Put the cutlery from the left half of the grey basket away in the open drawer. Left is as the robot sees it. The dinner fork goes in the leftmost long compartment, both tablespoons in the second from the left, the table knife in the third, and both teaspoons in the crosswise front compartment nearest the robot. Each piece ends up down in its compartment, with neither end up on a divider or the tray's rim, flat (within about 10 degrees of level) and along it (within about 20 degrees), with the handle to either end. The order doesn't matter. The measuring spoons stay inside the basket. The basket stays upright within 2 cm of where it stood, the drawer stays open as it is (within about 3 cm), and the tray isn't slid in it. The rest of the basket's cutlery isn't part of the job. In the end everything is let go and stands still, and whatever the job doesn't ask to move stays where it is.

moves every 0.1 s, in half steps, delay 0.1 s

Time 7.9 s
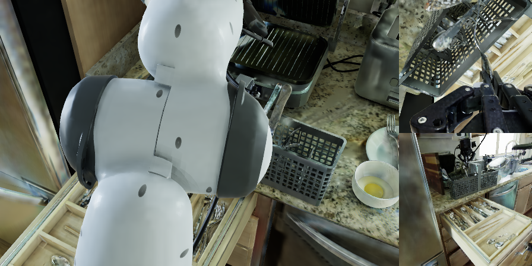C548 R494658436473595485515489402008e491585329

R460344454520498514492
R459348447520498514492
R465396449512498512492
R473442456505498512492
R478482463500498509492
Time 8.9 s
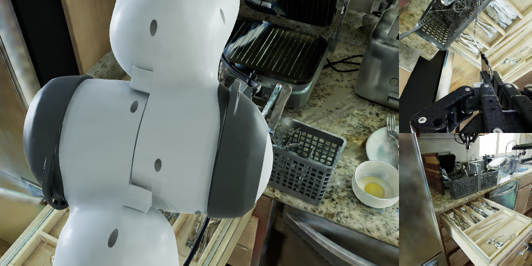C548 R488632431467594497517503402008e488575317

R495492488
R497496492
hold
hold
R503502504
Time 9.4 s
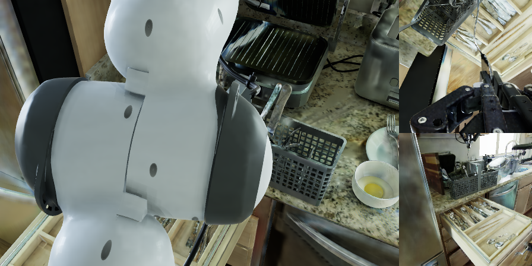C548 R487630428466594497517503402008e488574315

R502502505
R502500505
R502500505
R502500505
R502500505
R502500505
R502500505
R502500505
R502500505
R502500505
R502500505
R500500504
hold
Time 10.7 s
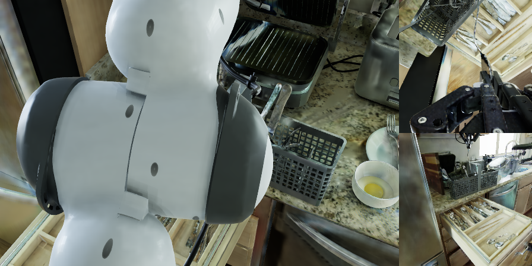C548 R487631429465594497517503402008e488574315

hold
hold
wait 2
R466506457490484493492
R435512415481466484492
R406526383474452476492
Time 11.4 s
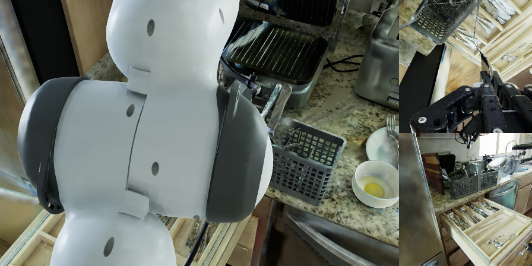C548 R486631427466594494521501402008e487574315

R392534365473444469492
R390548362477440464492
R394560362482438464492
R403578370490440462492
R413594377496440458492
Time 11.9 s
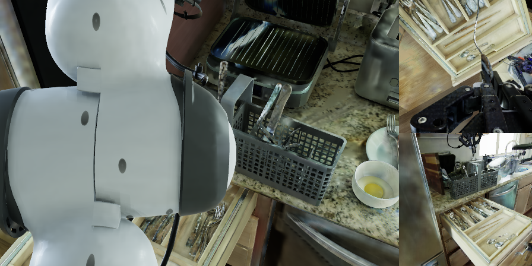C548 R462638409487595471553482417008e479571311

R426612392509440455492
R433626405516438454492
R450640420522438455492
R463648431525438454492
R483656452527440458492
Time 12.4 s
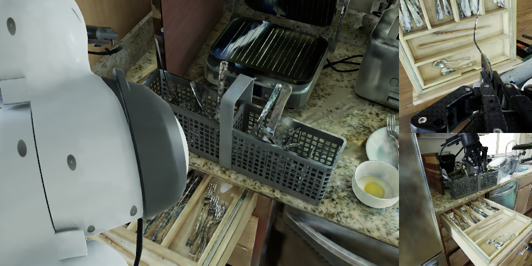C548 R443660394521595476575468441008e470567303

R497660470528442460492
R519662494527446468492
R531662515524450478492
R544658533521458493492
R554650544520464505492
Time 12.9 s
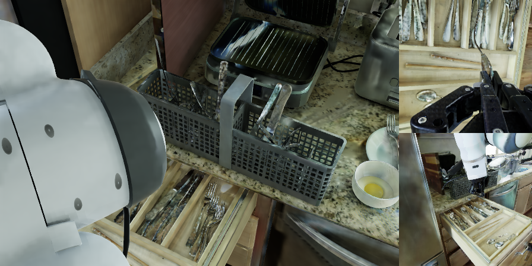C548 R441689393544590503585460465008e467568305

R557632543522476511492
R557614539524484514492
R542596527526492510492
R525582517528496507492
R511572510530498503492
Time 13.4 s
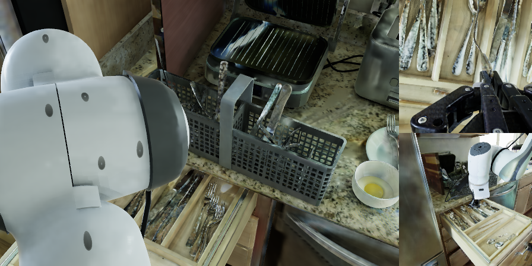C548 R451712403538590522591469472008e470574316

R502568505531500500492
R498568504531500500492
R496568503531500500492
R496568507531500500492
R497568512530500501492
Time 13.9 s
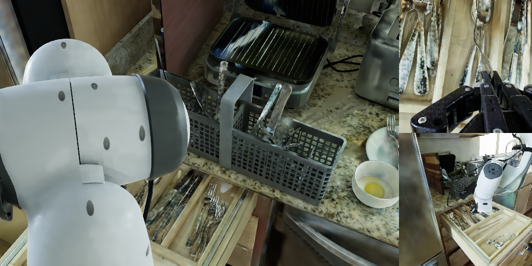C548 R453725407540583538590473466008e470579324

R497568514530502501492
R501568516531502500492
R499548511522500500493
R494530504513500500492
R493510501508498502492
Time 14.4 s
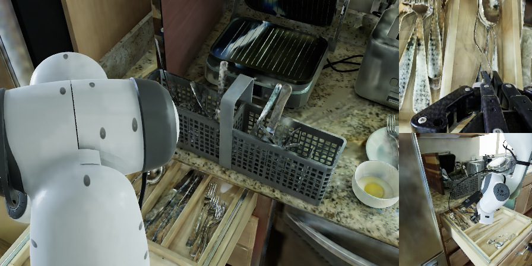C548 R454736410541576551589478461008e467587332

R494498499506498501492
R497494496504498500518
R498496490504498500518
R498496490503498499518
R499498488502498501508
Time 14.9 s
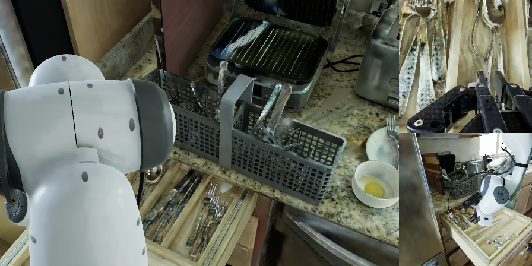C548 R453737411540575553589480460022e466588333

R502498487
R505496489
R505494494
R502494496
R501494498
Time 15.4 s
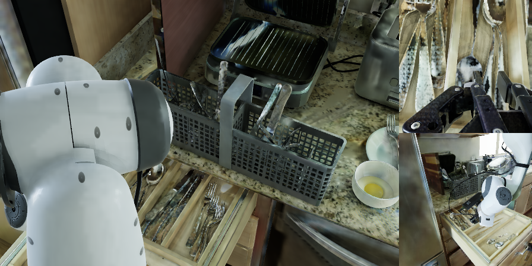C548 R453737410540574554590480460026e465588333

hold
hold
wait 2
R498504499
hold
hold
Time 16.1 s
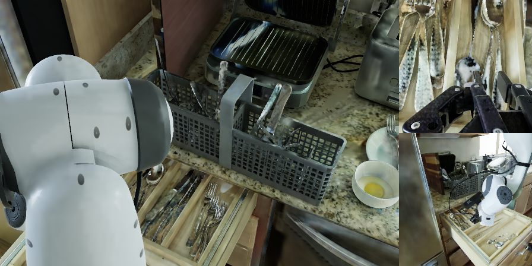C548 R453737409540574554590480460026e465587332

hold
hold
R501464503500504500500
R500424504499508502500
R503384508499522506500
R505358509498534508500
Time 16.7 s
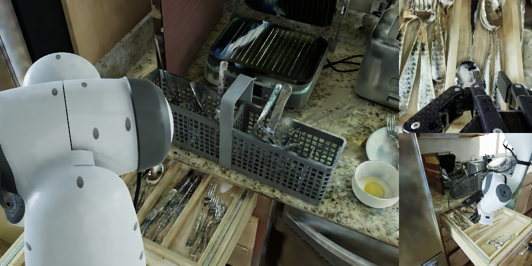C548 R453733410541574553589482458026e465585330

R510346512499552511500
R516346512500564513500
R527354513502574514500
R531364519503578517500
R540376524502580519505
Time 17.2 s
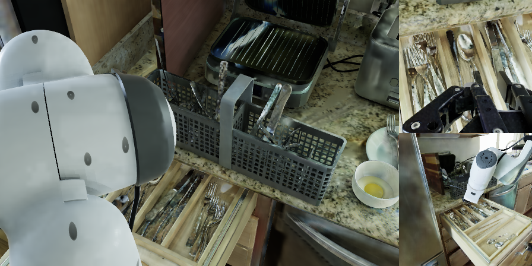C548 R456705415550577539568492427026e467574317

R545384526503580521505
R551394527500580527505
R556400527500580531500
R560408527499578538500
R564414529498578541500
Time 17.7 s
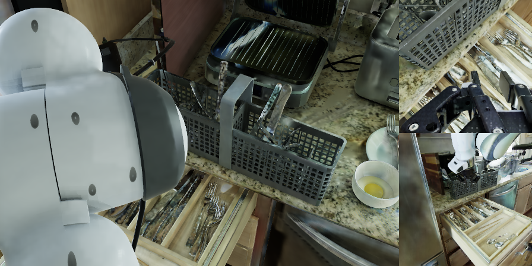C548 R466682421551584517524505403032e470571311

R566422530498576546500
R567428531496574549500
R569436532494570553500
R568444533494568557500
R569454540494564562500
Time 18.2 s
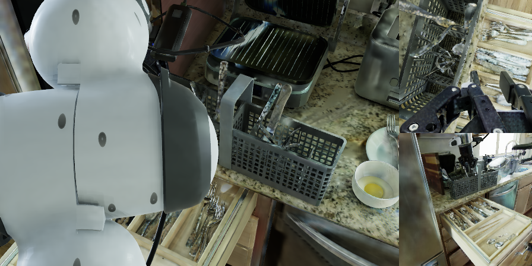C548 R484665426529596500472509404032e477571311

R570460548494562566500
R575468557496558567500
R578474565500554569500
R579482576504552569500
R578488582508550571500
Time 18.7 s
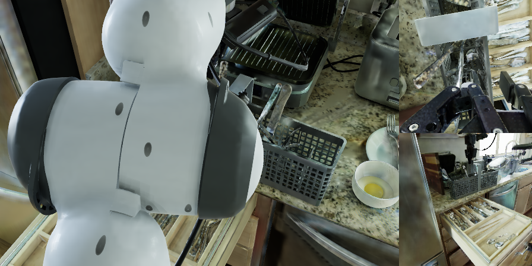C548 R504656433492600499433494426032e487575317

R577496593511550572500
R576500599514550571500
R544504579509532554500
R510504556505514536500
R477498538501502521500
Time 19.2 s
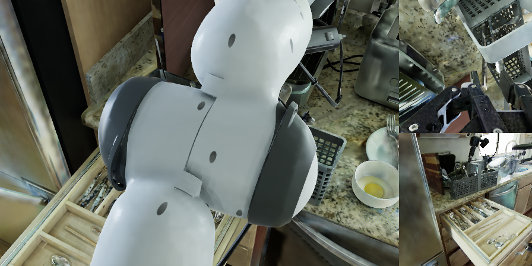C548 R523656445460590516418473450032e501584324

R460490527499496515500
R457488519500494513500
R464490514501494512500
R476496513500496509500
R489502508500498504500
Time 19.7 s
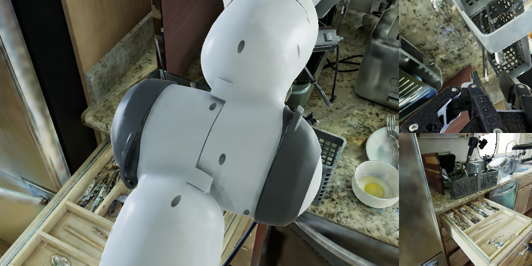C548 R520655448454587517420467450032e503588327

R496502505
hold
hold
hold
hold
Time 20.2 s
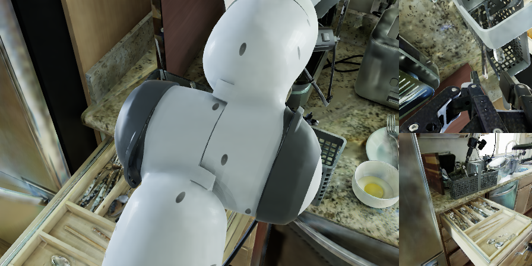C548 R519655449453587517420467450032e504589328

hold
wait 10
R502502496
R501502498
hold
hold
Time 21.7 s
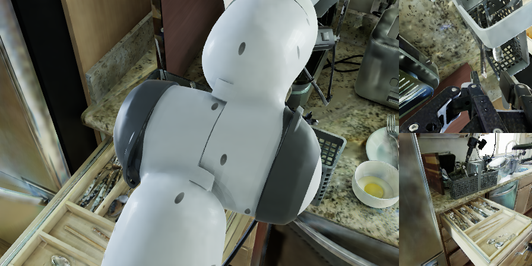C548 R519655449453587516420466450032e503589328

hold
R495514502
R487526505
R472548511
R462562515
R459564516
R462558515
R472542513
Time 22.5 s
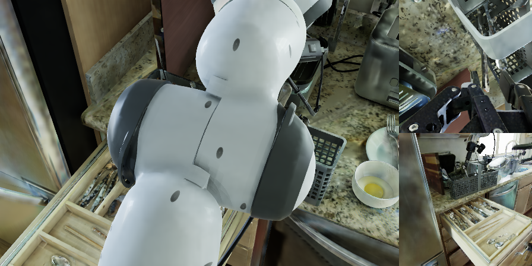C548 R514664449454587515420466451032e502589329

R480528513
R488516512
R491510514505498503500
R494504513505498503500
R494502513505498503500
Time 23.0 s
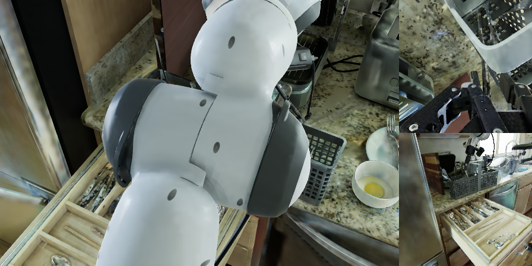C548 R511669450454588515420466451032e501589329

R494502513505498503494
R494502513505498503494
R494502513505498503495
R497502512
R498502508
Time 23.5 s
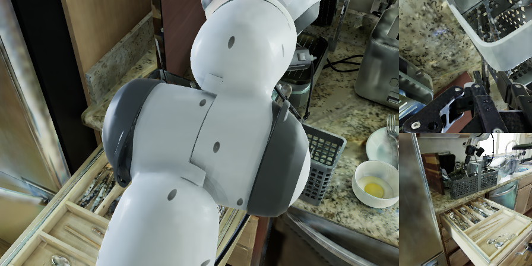C548 R510669450454587516420466450026e501589329

R502502505
R503504504
R503502504
R504500502
hold
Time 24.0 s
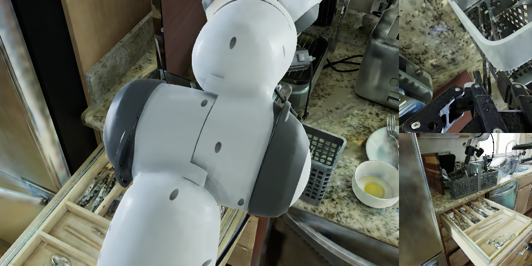C548 R510669451453587516420466449026e501589329

R501498503500500500475
R501498503500500500475
R500498504500500500477
R501498503500500500487
R501498503501500498492
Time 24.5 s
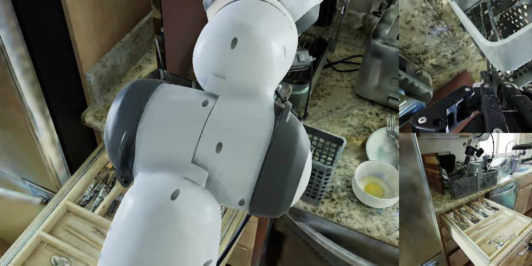C548 R510669451453587517421466449008e501589329

R504498502501500498493
R504498502501500498493
R504498502
R504498502
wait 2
R505474513
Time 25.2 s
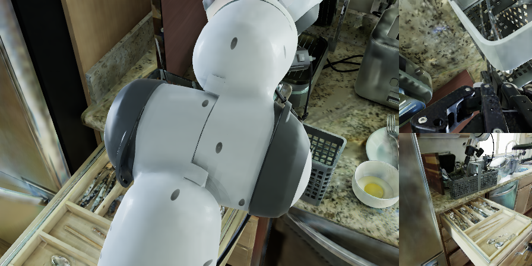C548 R510669451453587517421466449008e501589329

R506450523
R508428529503500499493
R506416529503500499493
R499410515506502496493
R495406502512502495493
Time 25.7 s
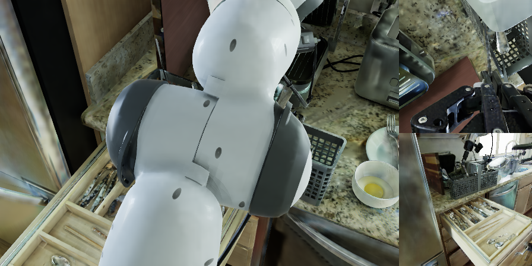C548 R512658456453586521421470447007e501589329

R484398474520502492493
R474386449528502489493
R463380422535500488493
R457382397540498486493
R453392377540500486493
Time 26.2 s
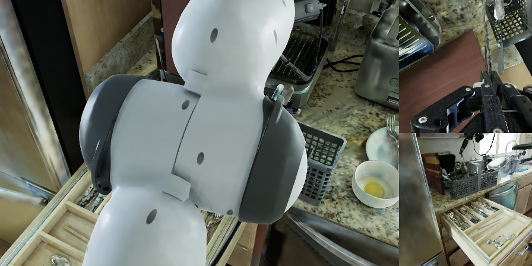C548 R511636457459583537419485443007e496580320

R451402367541500484494
R462446386526502488494
R470486410512502493494
R481516438
R490528462
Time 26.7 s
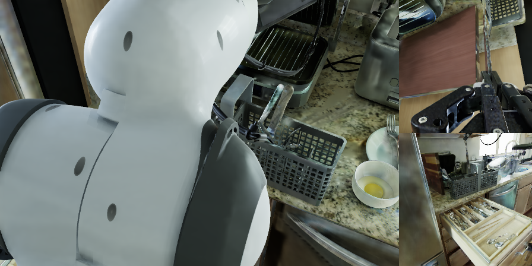C548 R505618443464576554419503442007e485566298

R493528474
R493520479
R492512480
R493504483
R495498488
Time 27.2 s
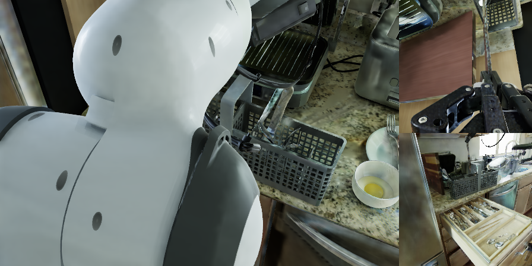C548 R505622440464577554419503442007e483565295

R498496495
hold
hold
R502502505
R502502505
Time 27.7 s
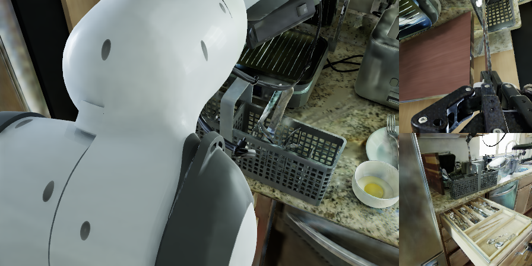C548 R504621439465577554418503442007e482564293

R502502505
R502502505
R500502504
R500502504
R500500504
R500500504
R500498504
R500496504
R500496504
R500496504
R500498504
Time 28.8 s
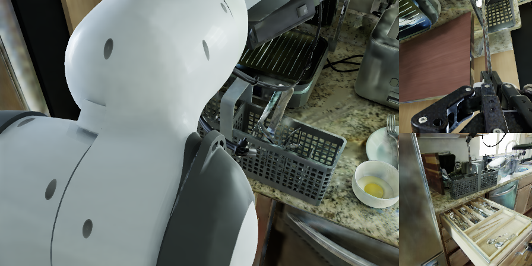C548 R504621439465577554418503442007e482564294

hold
hold
hold
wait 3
R456506463493480488494
R413512427485460477494
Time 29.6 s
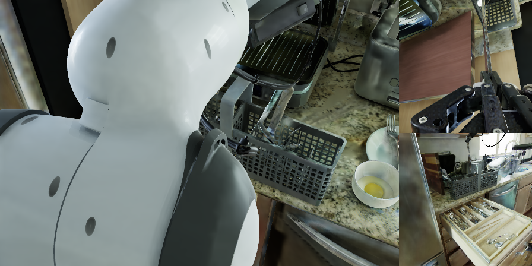C548 R504621439464577553419503441007e482564294

R378522394478444467494
R364524373475436464494
R364534360474430463494
R371546355472428462494
R381560355470426461494
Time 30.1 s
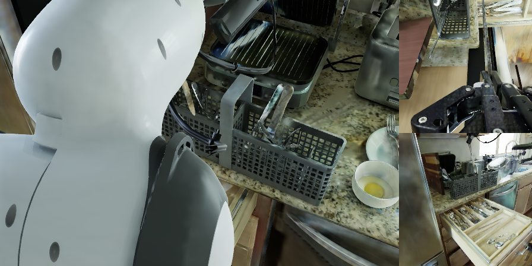C548 R480625425462588529447505416007e477563289

R388568361470424461494
R395580364473422460494
R400586367475422461494
R413598368478422458494
R421606370482424455494
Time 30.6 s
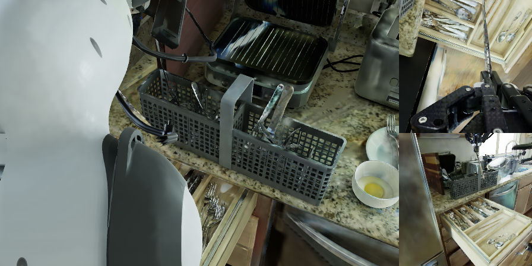C548 R455637403476597498494496400007e472562286

R439618379488424452494
R452628383493424450494
R475638401499424448494
R494646412503424448494
R520648432504422451494
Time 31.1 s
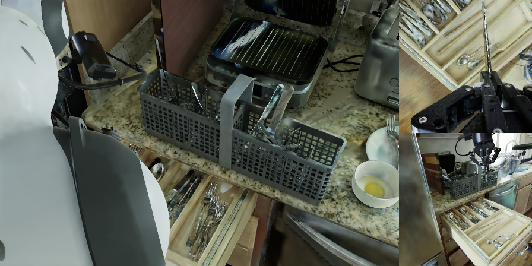C548 R439660385509599486539483409007e467563285

R537648447501420452494
R563644471499420457494
R579640488494420462494
R599632511493424472494
R612624526493428483494
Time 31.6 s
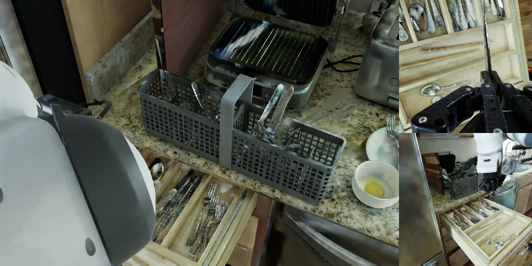C548 R445687378540592499572468438007e466563289

R619612538498440495494
R623600544504448502494
R603588539513464504494
R581580531520476505494
R548576519527488504494
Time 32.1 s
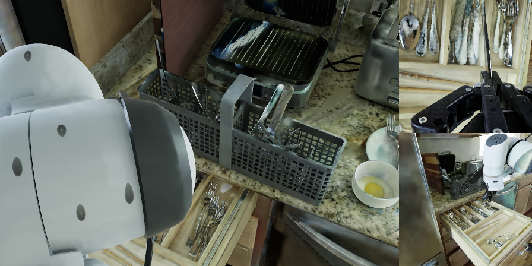C548 R465706387540590515587467464007e472566300

R526574510532496502494
R514574507534502503494
R508574506534506503494
R507572508535506506494
R506570514535506506494
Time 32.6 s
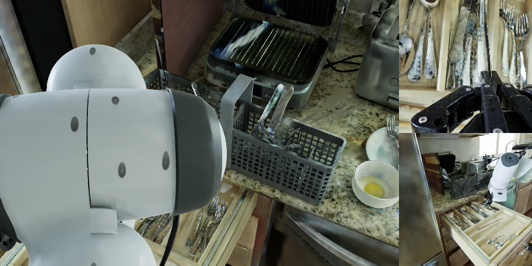C548 R471719391539585534588476460007e478571311

R506570519538506505494
R509570522538506503494
R506570523538506503494
R505572522538504505494
R501552516527502504494
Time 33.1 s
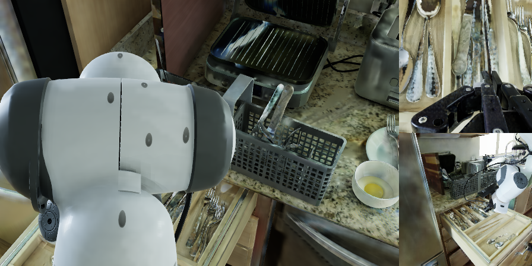C548 R473732395539576552587488452007e481578323

R500532509516500503494
R499512506510500503494
R500496504506498501494
R501492503506498501516
R501492498504496500516
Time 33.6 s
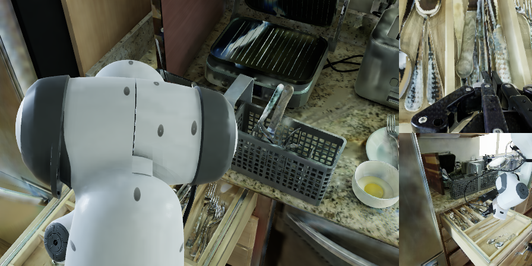C548 R473738397538573557586493450007e482584329

R502492496503498499515
R501492494503498499506
R501492494
R502492492
R504494491
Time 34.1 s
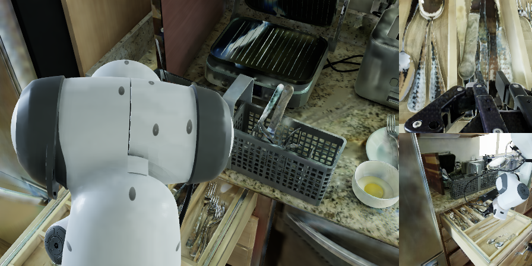C548 R473738397537572559587495451022e481584329

R504496493
R504498497
hold
hold
hold
